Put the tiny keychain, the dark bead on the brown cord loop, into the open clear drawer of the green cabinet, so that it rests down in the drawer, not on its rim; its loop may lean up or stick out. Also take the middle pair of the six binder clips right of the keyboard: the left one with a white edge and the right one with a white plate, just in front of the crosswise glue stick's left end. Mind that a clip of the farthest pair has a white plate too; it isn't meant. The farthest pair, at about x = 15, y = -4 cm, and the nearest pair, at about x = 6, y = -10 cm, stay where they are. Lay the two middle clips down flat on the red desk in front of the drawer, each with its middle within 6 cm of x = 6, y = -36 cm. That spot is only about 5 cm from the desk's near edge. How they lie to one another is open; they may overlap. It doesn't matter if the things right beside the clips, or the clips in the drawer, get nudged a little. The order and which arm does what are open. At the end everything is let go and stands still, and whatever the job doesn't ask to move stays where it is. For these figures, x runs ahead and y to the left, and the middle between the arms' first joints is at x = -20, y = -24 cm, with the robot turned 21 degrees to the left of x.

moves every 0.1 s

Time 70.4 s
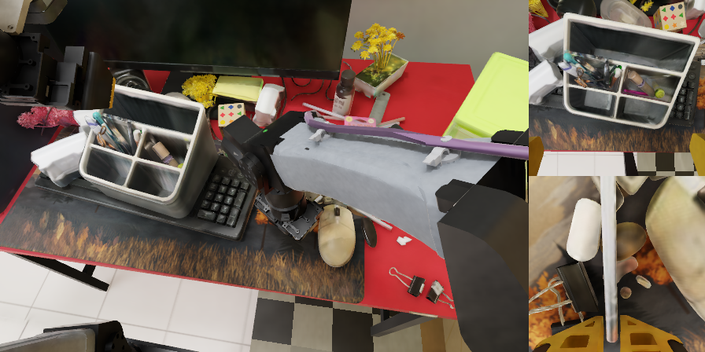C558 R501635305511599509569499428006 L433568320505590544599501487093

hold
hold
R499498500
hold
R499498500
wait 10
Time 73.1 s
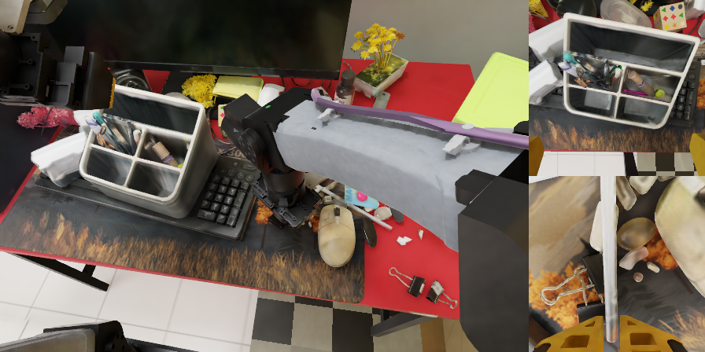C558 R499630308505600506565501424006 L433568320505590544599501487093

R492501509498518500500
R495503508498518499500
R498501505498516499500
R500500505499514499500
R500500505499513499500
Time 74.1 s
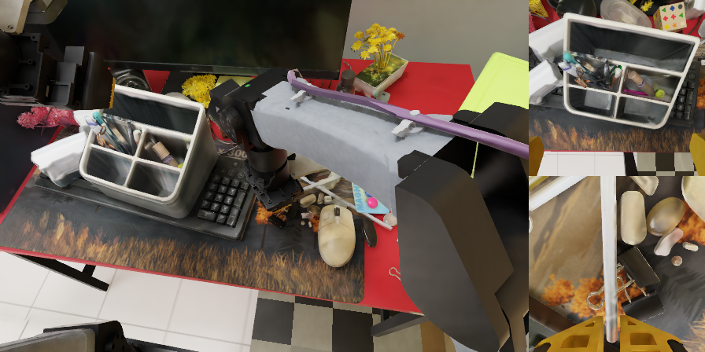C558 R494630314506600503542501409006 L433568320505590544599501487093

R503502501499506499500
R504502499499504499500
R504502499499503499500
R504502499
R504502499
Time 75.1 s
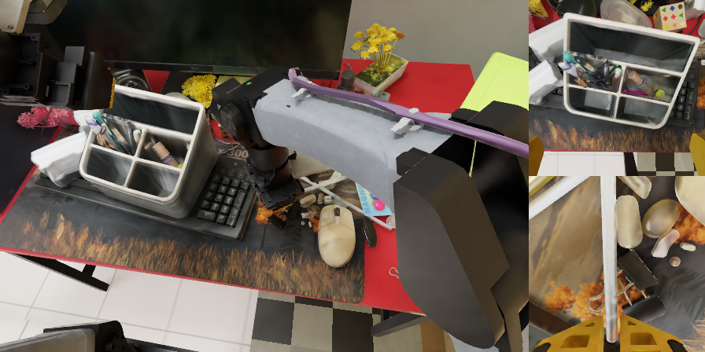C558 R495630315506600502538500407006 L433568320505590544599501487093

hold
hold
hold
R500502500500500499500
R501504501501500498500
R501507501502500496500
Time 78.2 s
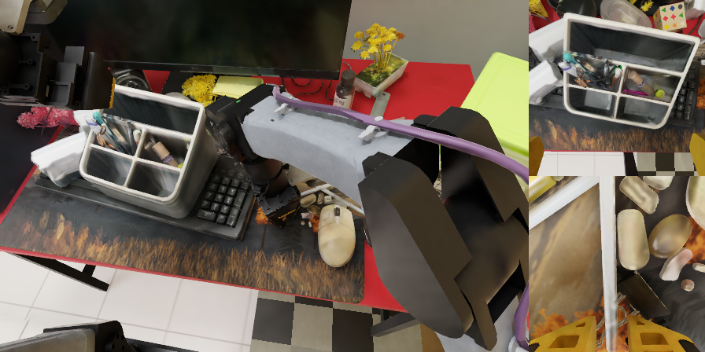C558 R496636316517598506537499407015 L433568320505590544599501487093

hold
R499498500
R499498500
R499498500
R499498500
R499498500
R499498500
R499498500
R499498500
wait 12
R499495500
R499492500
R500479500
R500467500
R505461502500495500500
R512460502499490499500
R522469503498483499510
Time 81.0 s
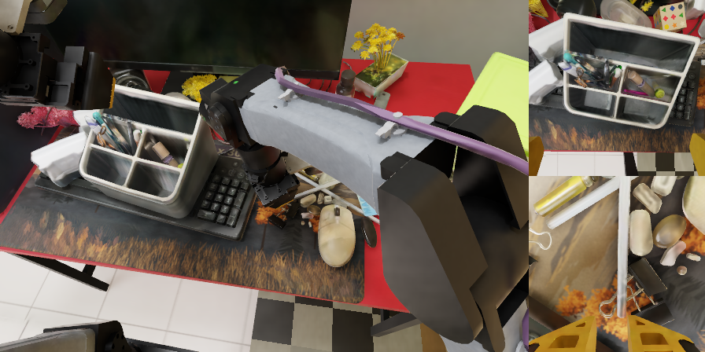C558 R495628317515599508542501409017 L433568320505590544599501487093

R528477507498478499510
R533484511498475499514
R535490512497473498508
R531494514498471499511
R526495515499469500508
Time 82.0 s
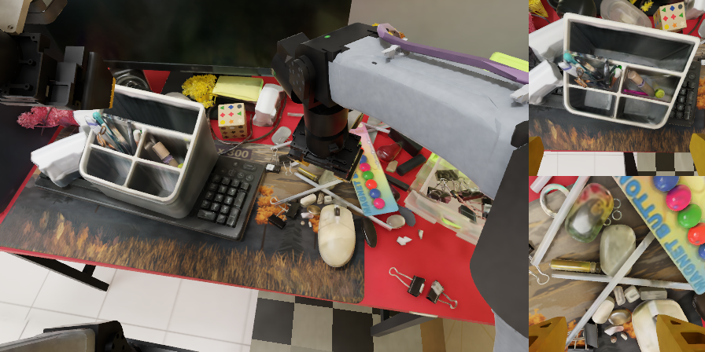C558 R517621325509599511588497453054 L433568320505590544599501487093

R522493518501469503508
R522492518501469503512
R523491518502469503508
R522490519502469503511
R521489520503469503508
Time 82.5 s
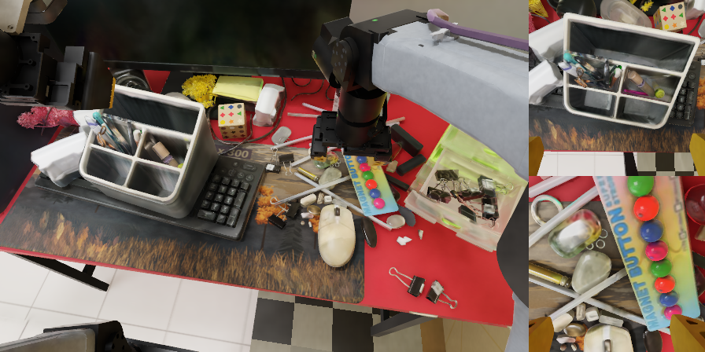C558 R527620329505599510599496486072 L433568320505590544599501487093

R522493521503471504509
R522496523504474504506
R514497520505481504500
R509503518505487504500
R504509516505492503500
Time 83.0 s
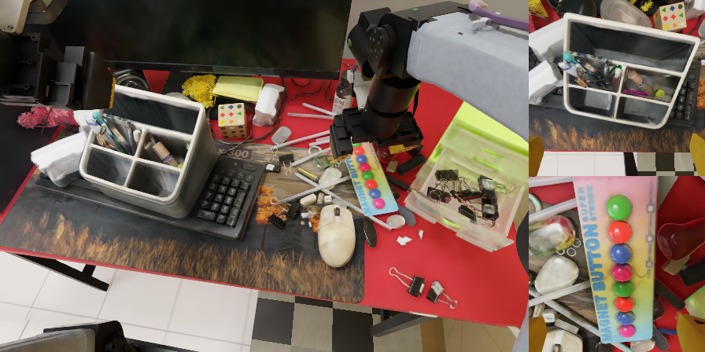C558 R536620332502599510600497509079 L433568320505590544599501487093

R504513514504495503500
R505517511503497503500
R506518509502499503500
R506517509502499503500
R504516509502500503500
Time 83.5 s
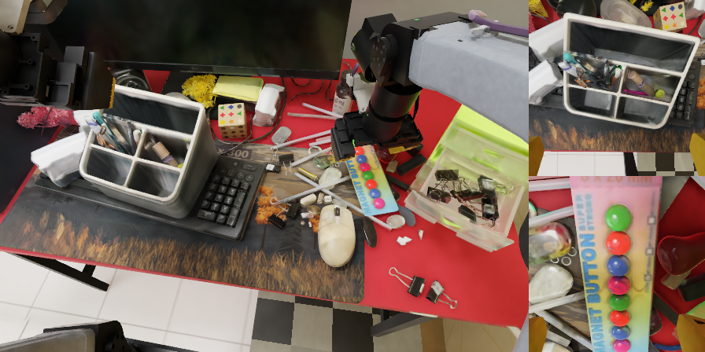C558 R537623334501599512599498513079 L433568320505590544599501487093

R503517509
R502518508
R502516507
R502515506
R502513506
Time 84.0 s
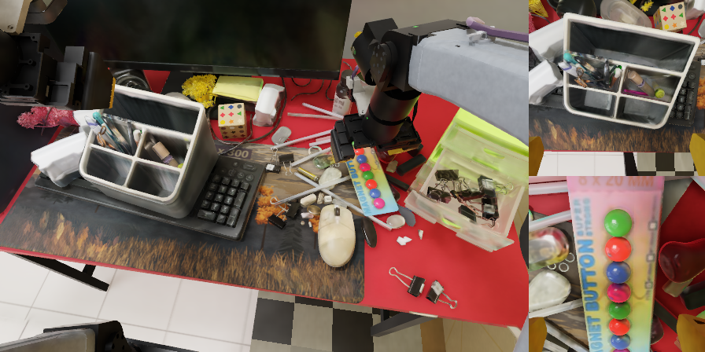C558 R537625334500599513599498513079 L433568320505590544599501487093

R503512506
R503512506
R503512505
R502512504
R501511502
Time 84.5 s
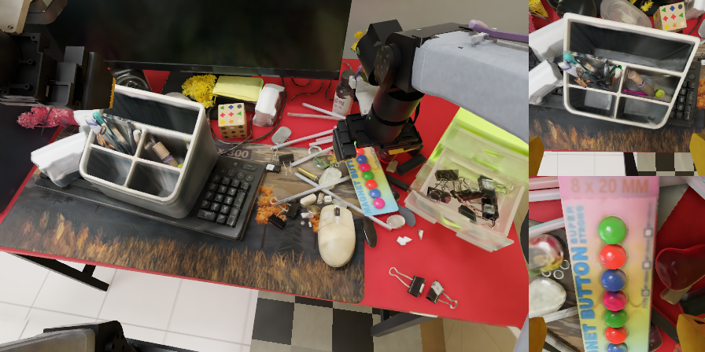C558 R538627335499599514599500512079 L433568320505590544599501487093

R499507501
R499503500
hold
hold
hold
R501502500499500499494
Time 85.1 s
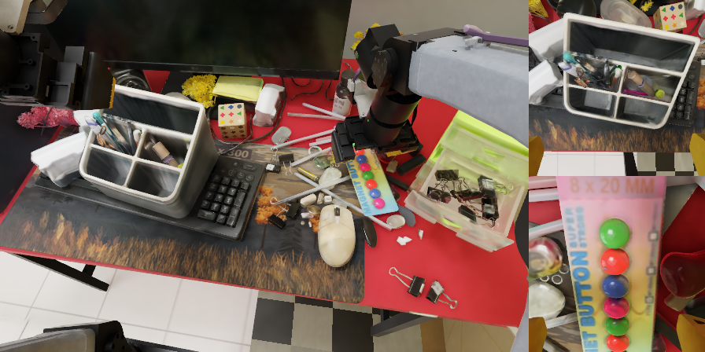C558 R537628336498599514599500513079 L433568320505590544599501487093

R501505500499500499494
R501507501
R501508502500499499500
R501511503
R502513503500498500500
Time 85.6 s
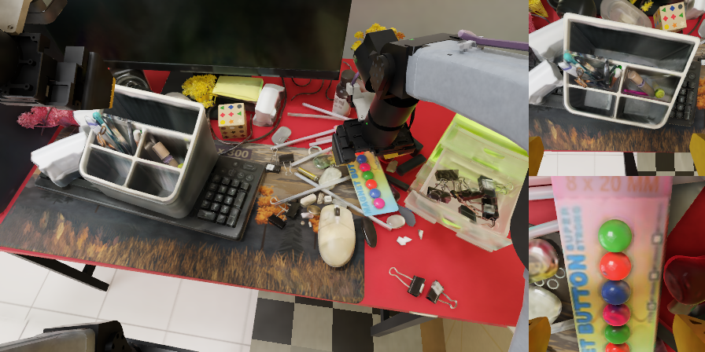C558 R537631336498599513599500514074 L433568320505590544599501487093

R502511503
R502511503
R501509502
R500509502
R500510501
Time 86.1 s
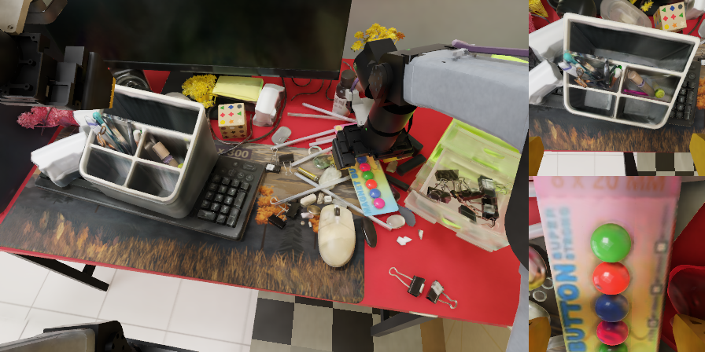C558 R538635336498599513599500515074 L433568320505590544599501487093

R500510501
R500508501
R500507501
R500504501
R500503501
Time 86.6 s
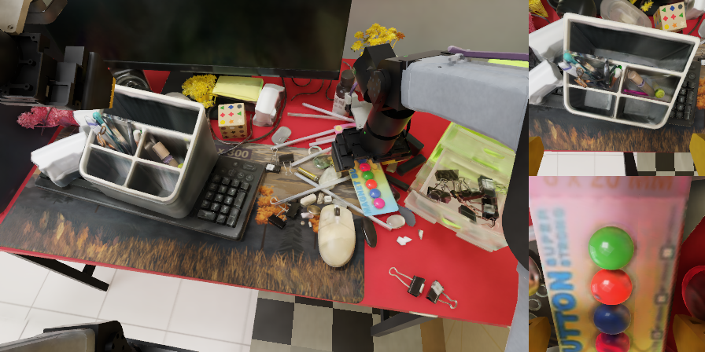C558 R538636336498599513599500515074 L433568320505590544599501487093

R500503501
R500503500
R500502500
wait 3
R500499500
R500497500
R500495500
R500493500
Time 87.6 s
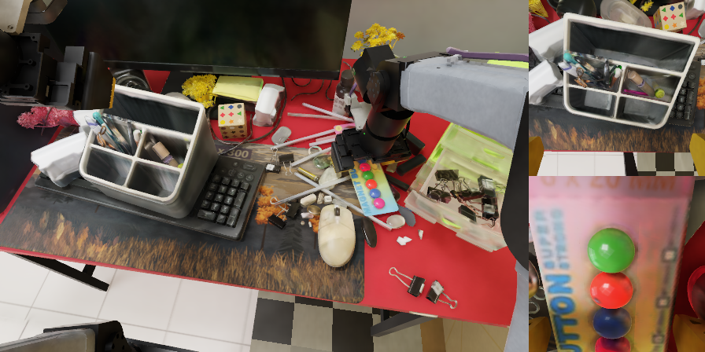C558 R538637337498599513599500515074 L433568320505590544599501487093

R500493500500500499483
R500493501501500499483
R500493501501500500491
R500493501501500500493
R500493501501500499493
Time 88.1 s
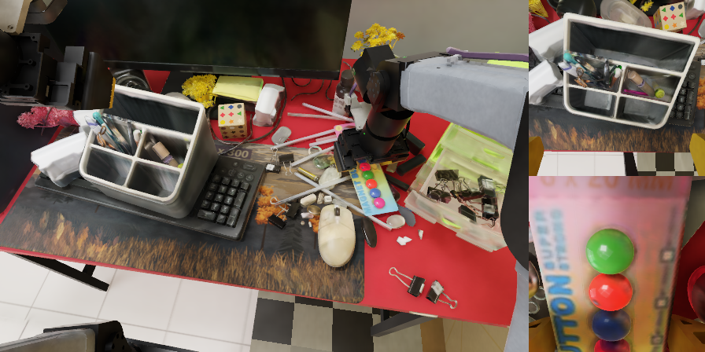C558 R538637337498599513599500515064 L433568320505590544599501487093

R500493501501500499493
R500493501501500500504
R500493501
R499494501
R500494501
R500494501
R500494502
R500494501
R500494501
R500495501
R500495501
R500495501
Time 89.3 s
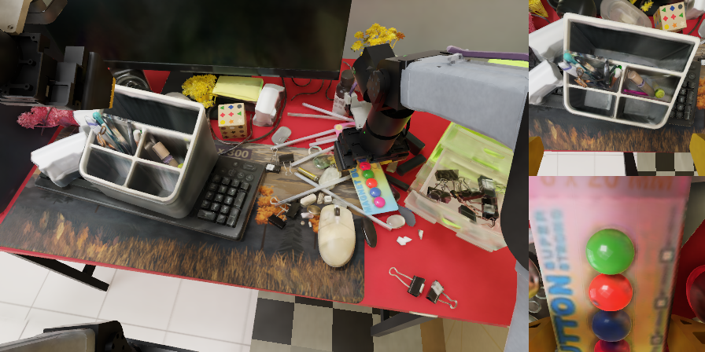C558 R538637337498599513599500515064 L433568320505590544599501487093

R500496501
R500497500
R500497501
R500497501
hold
hold
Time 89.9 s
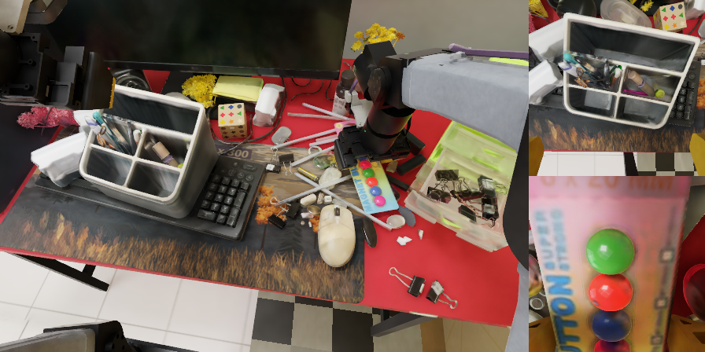C558 R538636337498599514599500515064 L433568320505590544599501487093

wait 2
R500498500
R500496500
R500493502500503500500
R500491505500506500500
R499493507500510500500
R499498507499514500500
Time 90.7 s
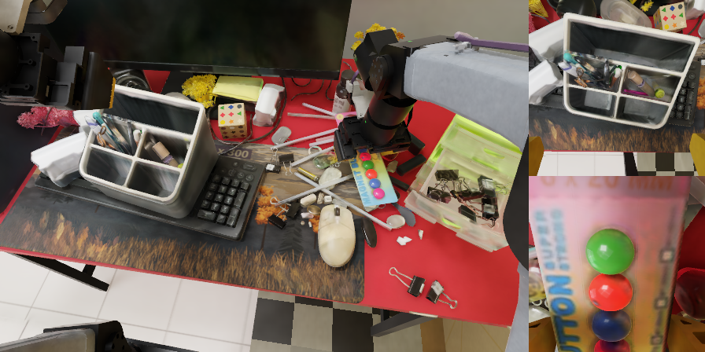C558 R537631340497599516599501511064 L433568320505590544599501487093

R500504504498516499500
R500510502496520499500
R500515501495524498500
R501518500495522498500
R502523498494519497500
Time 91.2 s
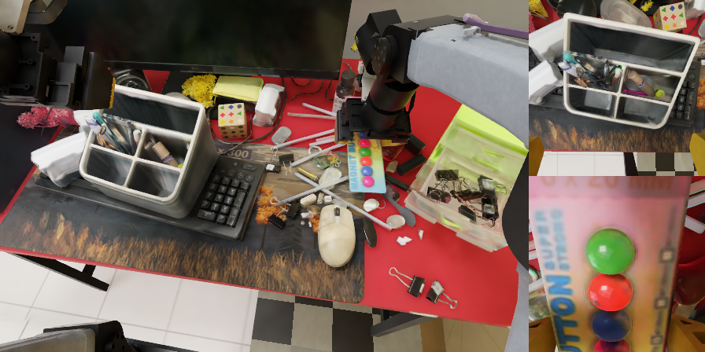C558 R537626343498598519599504490064 L433568320505590544599501487093

R501527495493513496500
R501527495493509496500
R500526495494505496500
R500525496494503496500
R500525496495502496500
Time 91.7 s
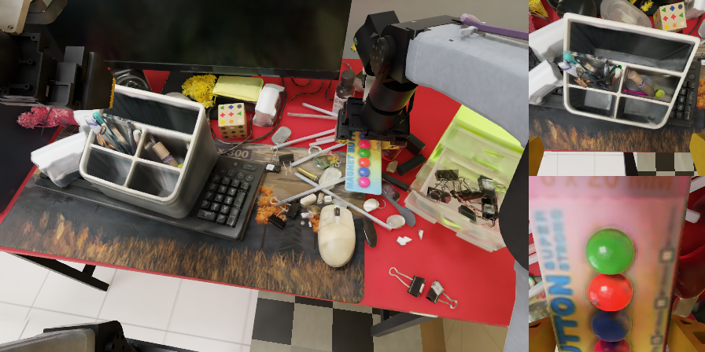C558 R537626342499598518598505482064 L433568320505590544599501487093

R500525496495502496500
R500523496495502497500
R500516497497501498500
R501508499
hold
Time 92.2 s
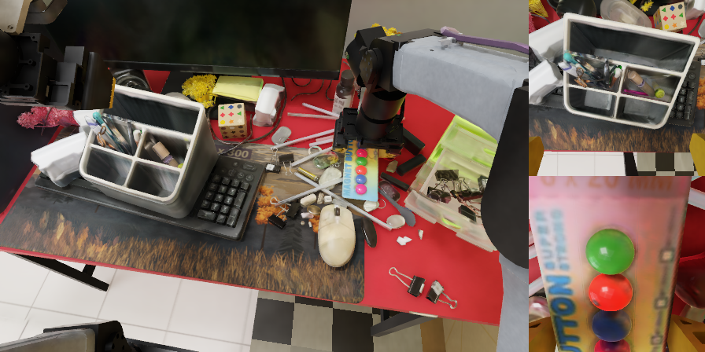C558 R537632341502599513598500480064 L433568320505590544599501487093

hold
hold
R500503499
R500505498500501500500
R499507498
R499507500
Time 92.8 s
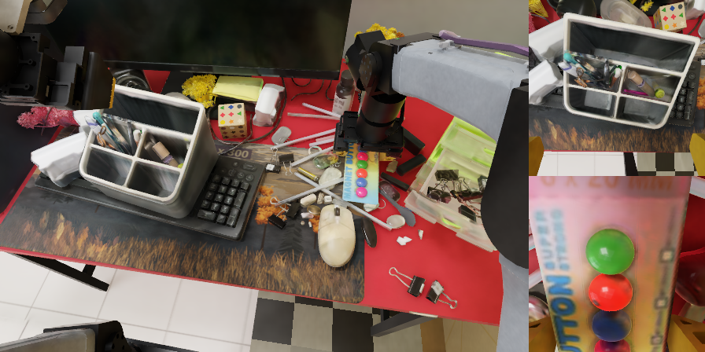C558 R538634340503599512598500480064 L433568320505590544599501487093

R498507501
R499507501
R499506502
R499505502
R499504502
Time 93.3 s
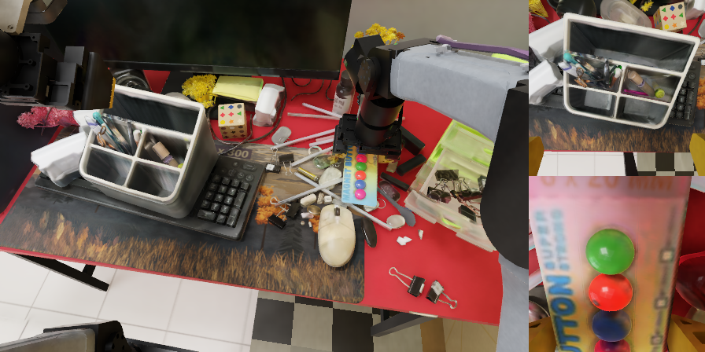C558 R537635340503599512598500479064 L433568320505590544599501487093

R499504501
R499503501
R499503501
R499503501
R499503501
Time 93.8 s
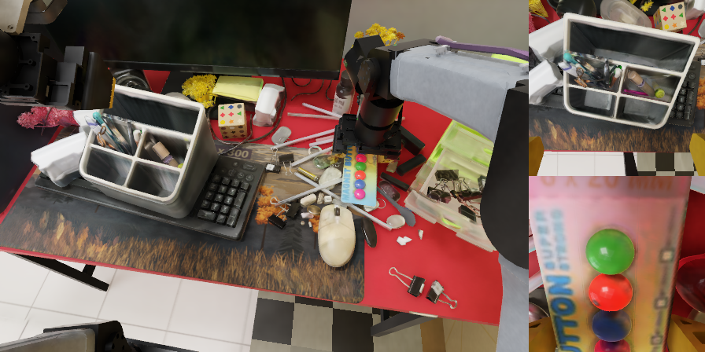C558 R537635341503599513598500479064 L433568320505590544599501487093

R500503500
R500502500
hold
hold
hold
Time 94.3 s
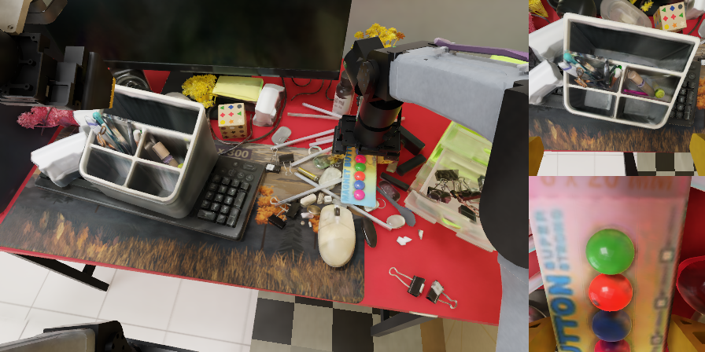C558 R537636340503599513598500479064 L433568320505590544599501487093

hold
R500500500500500500514
R500500500500500500506
hold
hold
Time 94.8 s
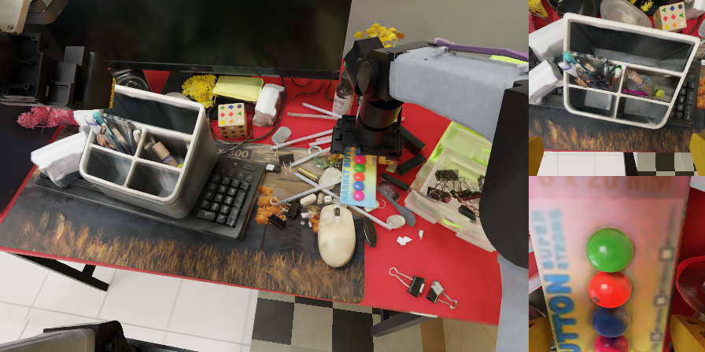C558 R537636340503599513598500479070 L433568320505590544599501487093

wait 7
R500497500
R500494500
R500485500
R500476501
R499463500500499500500
R498452497499497500500
R496455487496490500488
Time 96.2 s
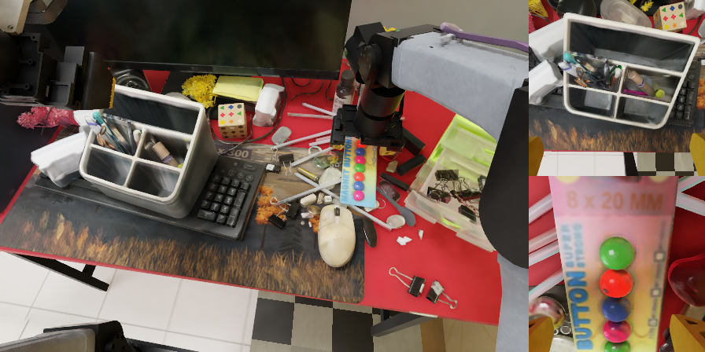C558 R537631342503599514598500479070 L433568320505590544599501487093

R495461478493483501488
R492467470490477501484
R490466468489473502490
R487464469490471502485
R486464468490470503489
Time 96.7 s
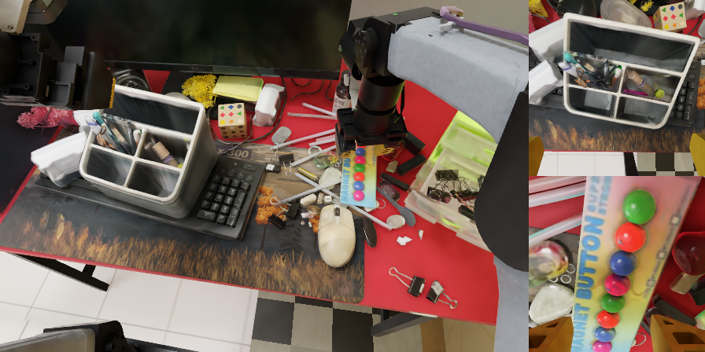C558 R535626335504600502600496505043 L433568320505590544599501487093

R487466467490470502485
R489467467489471502490
R493470469489471503489
R496474471488471503493
R500480472487472502490
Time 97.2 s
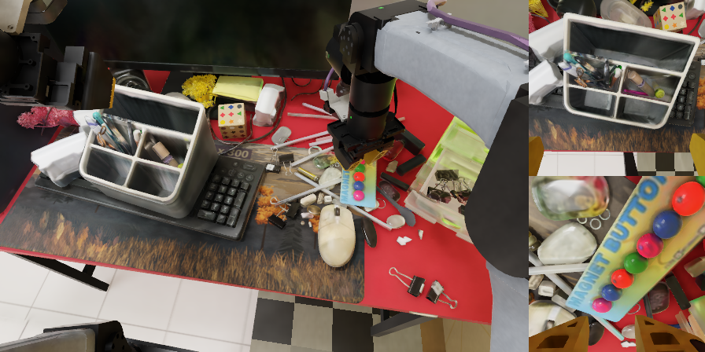C558 R532623327507599491592497538023 L433568320505590544599501487093

R501483473486472501493
R501487473485472500491
R502491472483472498494
R504496472483472496493
R507498471483472494495
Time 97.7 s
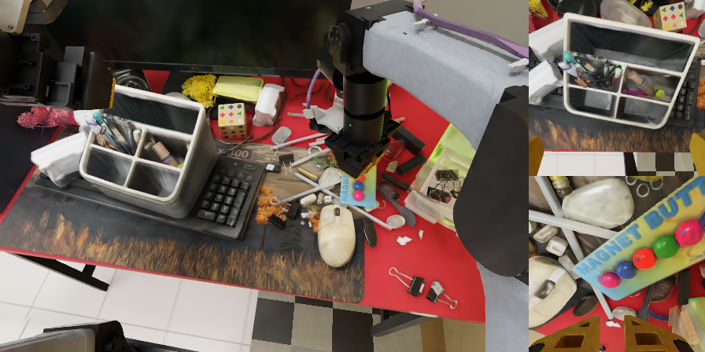C558 R531622322512598482576503565009 L433568320505590544599501487093

R511499473484476493500
R514501473485481492500
R518506474485488491500
R520508474486492491500
R517505477487495493500
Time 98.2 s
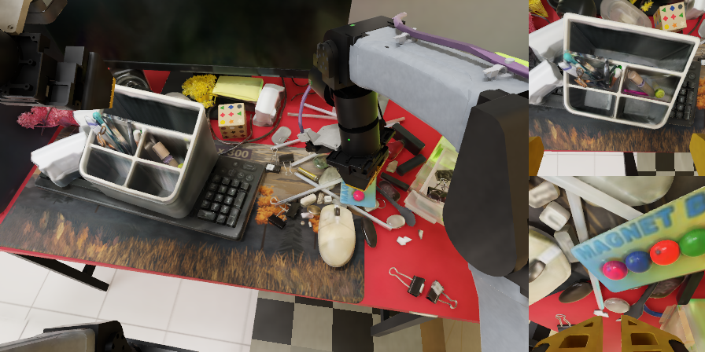C558 R534625317523594476564504576007 L433568320505590544599501487093

R515503479489497494500
R514502482490498495500
R514502482490498495500
R514502484491498495500
R513501485492499496500
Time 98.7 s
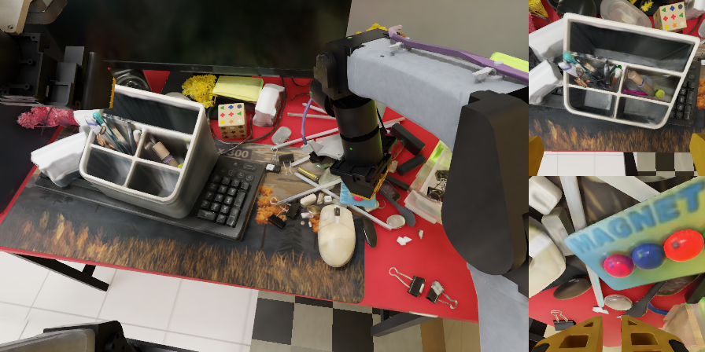C558 R536627315527592473563504577007 L433568320505590544599501487093

R513501486492499496500
R512502487492499496500
R510500488493499497500
R509500489493499498500
R508498490494499498500
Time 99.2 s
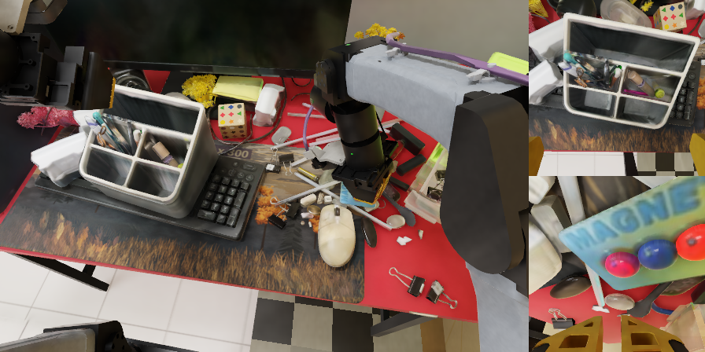C558 R537629313529591471563505577007 L433568320505590544599501487093

R507497491494499499500
R507497491495499499500
R507497491494499499500
R506497491495499499500
R506497492495500499500
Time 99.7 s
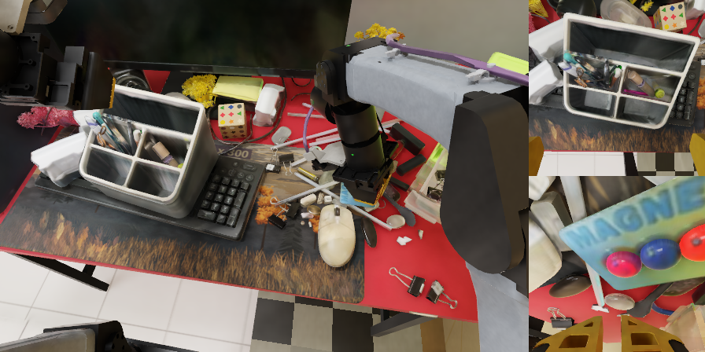C558 R538629313530591470562506578007 L433568320505590544599501487093

R505496492496500499500
R504497493496500499500
R502498495
R501498497
hold
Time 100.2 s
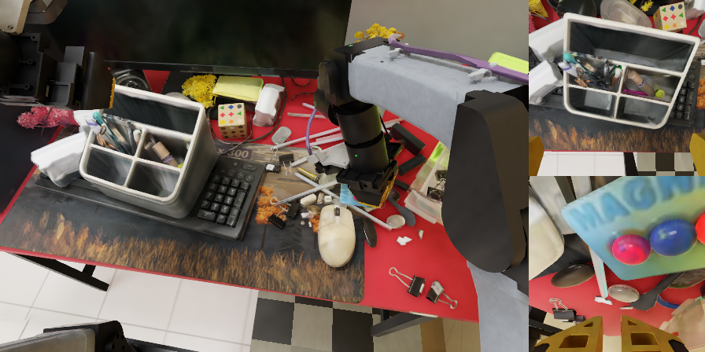C558 R539628311531589466562508578007 L433568320505590544599501487093

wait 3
R501501501
R502501500
R504502499
R506503497
R505503499
